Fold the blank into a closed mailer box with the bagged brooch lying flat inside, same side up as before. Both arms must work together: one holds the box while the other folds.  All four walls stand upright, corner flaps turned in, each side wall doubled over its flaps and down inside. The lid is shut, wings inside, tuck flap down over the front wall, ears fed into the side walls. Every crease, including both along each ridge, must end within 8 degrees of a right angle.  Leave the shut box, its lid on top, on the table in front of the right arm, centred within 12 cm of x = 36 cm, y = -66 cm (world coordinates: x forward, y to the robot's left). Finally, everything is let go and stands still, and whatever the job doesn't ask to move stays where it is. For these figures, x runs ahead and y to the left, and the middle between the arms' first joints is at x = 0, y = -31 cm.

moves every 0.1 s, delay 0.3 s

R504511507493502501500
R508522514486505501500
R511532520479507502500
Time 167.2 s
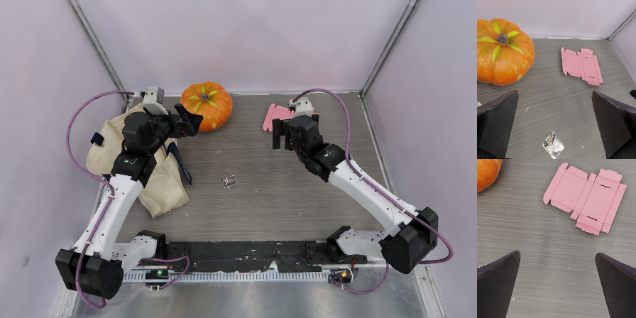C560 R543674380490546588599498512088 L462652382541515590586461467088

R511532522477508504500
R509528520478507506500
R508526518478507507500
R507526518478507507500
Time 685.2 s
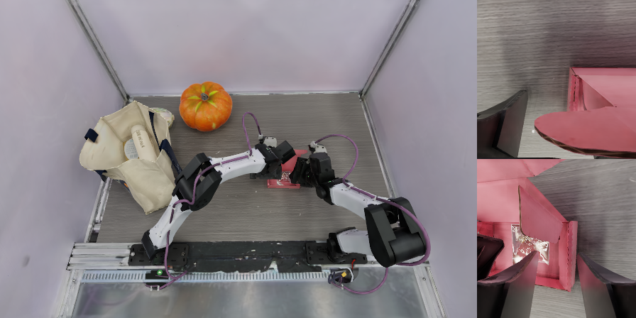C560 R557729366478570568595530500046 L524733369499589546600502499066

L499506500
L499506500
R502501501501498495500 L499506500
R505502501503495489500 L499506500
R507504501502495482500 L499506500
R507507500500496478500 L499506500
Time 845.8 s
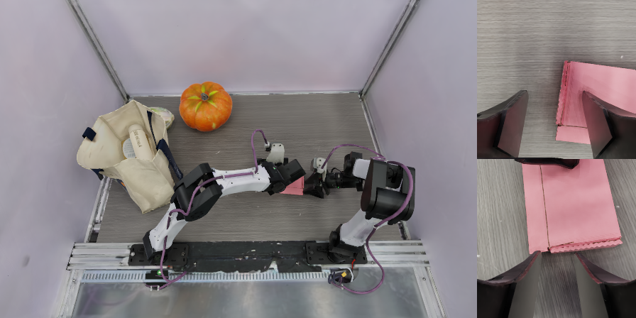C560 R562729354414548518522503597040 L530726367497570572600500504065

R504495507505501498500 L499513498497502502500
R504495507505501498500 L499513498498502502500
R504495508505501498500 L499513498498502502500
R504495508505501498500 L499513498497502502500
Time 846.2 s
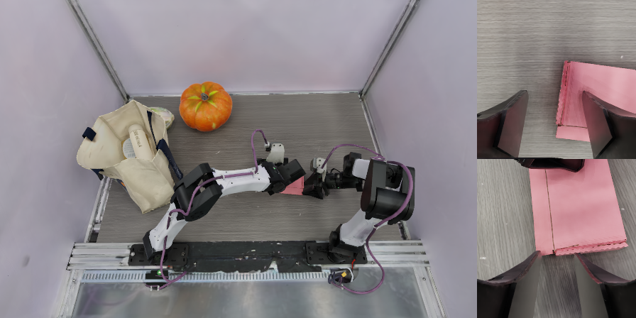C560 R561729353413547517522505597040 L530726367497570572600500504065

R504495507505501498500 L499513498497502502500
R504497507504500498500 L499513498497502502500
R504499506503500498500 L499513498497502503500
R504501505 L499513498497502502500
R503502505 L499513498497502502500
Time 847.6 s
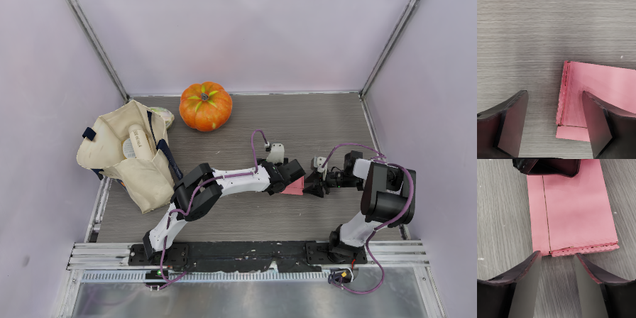C560 R562727355414547519522502598040 L530726367497570572600500504065

L499513498497502503500
R502501500 L499509498498501502500
R503501499 L499506499
R504500499 L499503499499500502500
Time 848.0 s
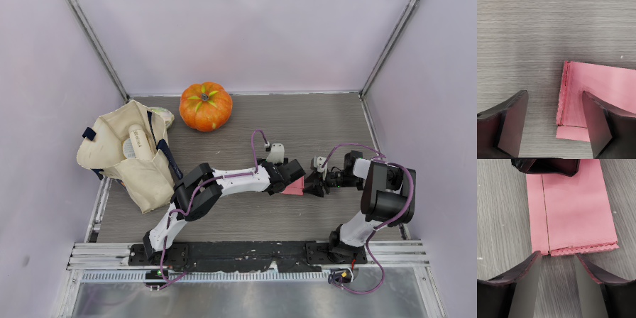C560 R562727355414547518522502598040 L530726367497570572600500504065

R505500499 L499500500
R506500498 L500497500
R506500496 L500494500
R504500495 L500493500
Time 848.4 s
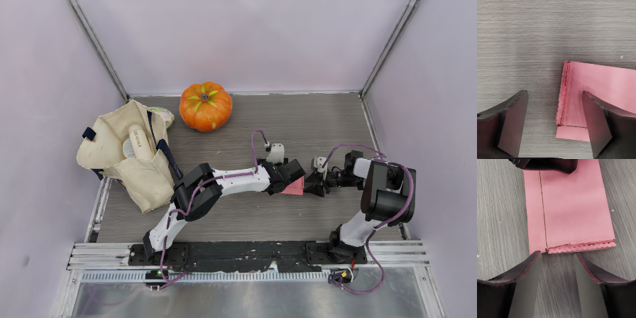C560 R563727356414548519522500598040 L530726367497570572600500504065

R504499494497500501500 L501491500
R504499494497500501500 L501488501
R504499494497500501500 L501487502
R502499494497500501500 L502487504
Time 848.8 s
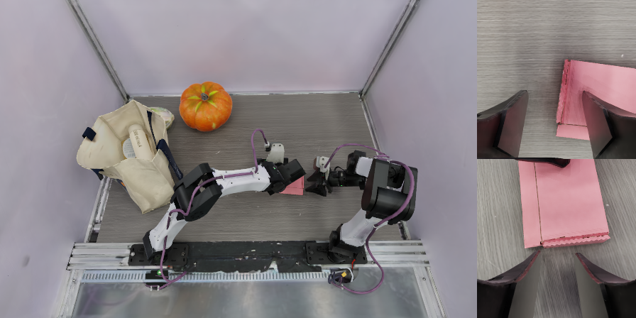C560 R565728356414548520522498598040 L529726367497571571600501504065

R499499493497500502500 L503488505
R498499494497500502500 L504488506503499498500
R499499494497500502500 L504488506503499498500
R499499495497500502500 L504487507503499498500
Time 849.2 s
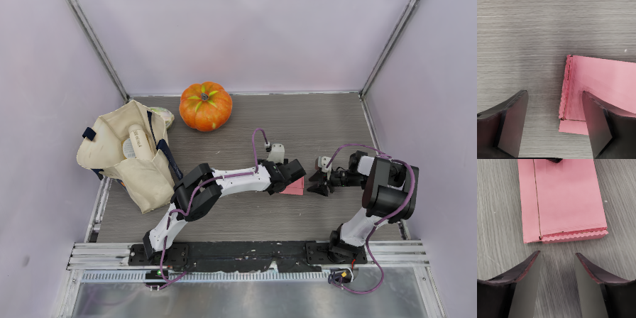C560 R566728356415548520522498598040 L529726365496572569600502503065

R499499495 L504488507503499498500
R498499497 L505489507503499497500
R498499498 L506490508504499496500
L505491507504499497500
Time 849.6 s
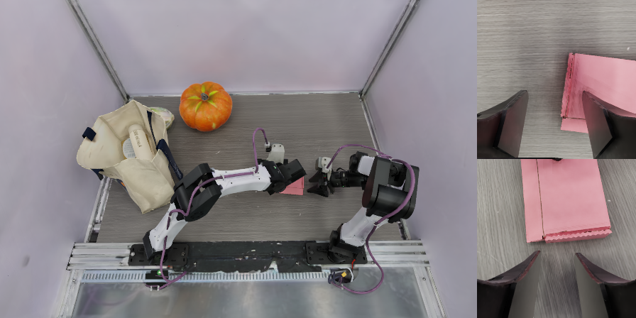C560 R566728355414548519521500598040 L528726365495573568600505503065

L504492507503499497500
L504492507503499497500
L504493506503499497500
L503495504503500498500
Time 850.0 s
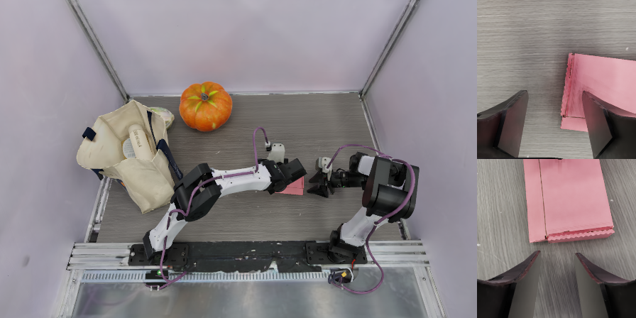C560 R566728355414548518521501598040 L529725365495573568600504503065

L501496503
L499497502
L498498501
L497499499
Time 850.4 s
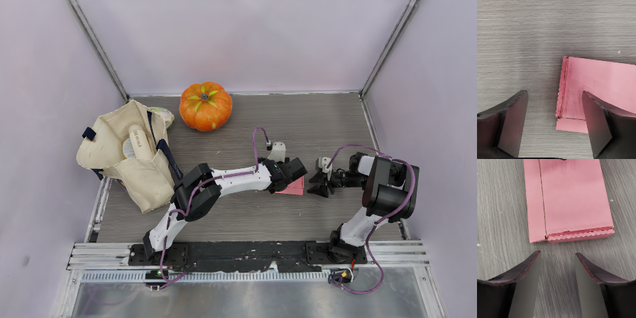C560 R566728355414548518521501598040 L530724366497572570600501503065

L497499499
L497500498
L497500499
L497500498
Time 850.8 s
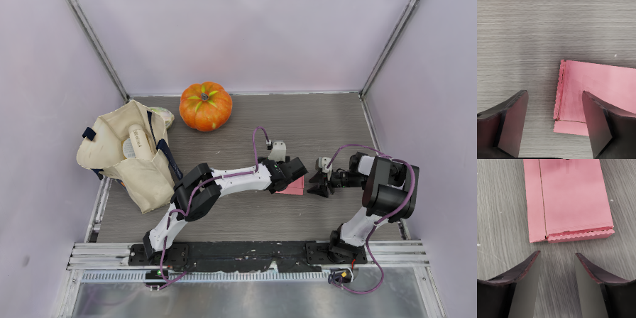C560 R566728355414548518521501598040 L531724367497571571600501503065

L498500499
L499499499
hold
hold
hold
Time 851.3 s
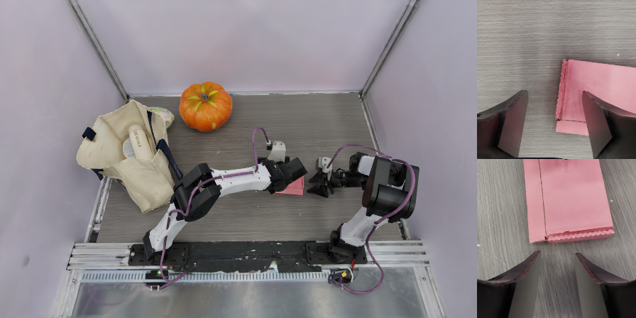C560 R566727355414547518521501598040 L530724366497571571600501503065

hold
hold
hold
hold
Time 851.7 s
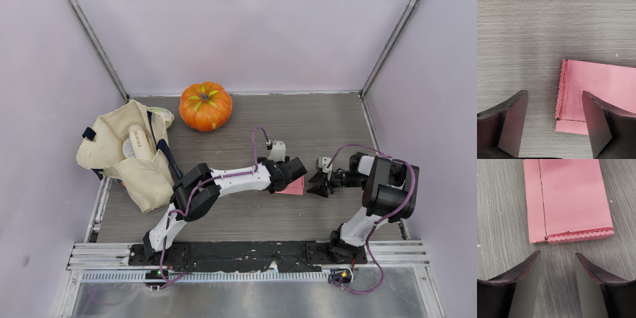C560 R566727355414547518522501598040 L530723366497571571600501503065

hold
L498499494503503501500
L497497488507507501500
L497494484511510501500
L504489483515512499500
L510488483518509496500
L510491482519505495500
L508495481520501495500
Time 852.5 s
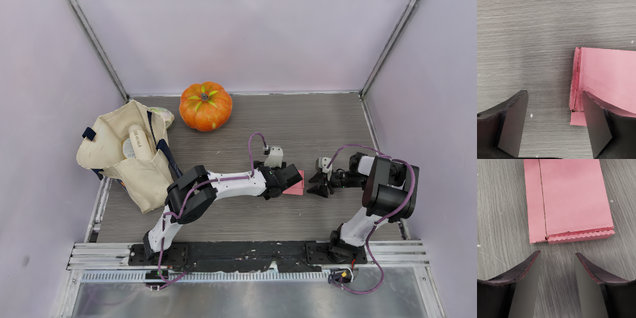C560 R566728355414547519522501598040 L526724361500567574600506495065

L506497479520499495500
L505501480520498495500
L504503484518498494500
L504504488516497493500
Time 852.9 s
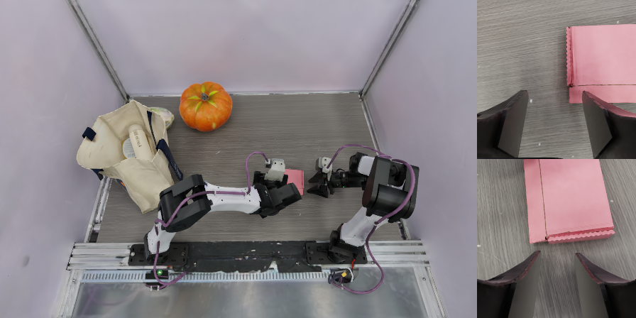C560 R566727355414547519522501598040 L527724354506556583599506489065

L503504493513496493500
L503507498510496494500
L503512500508497495500
L501517501506498497500
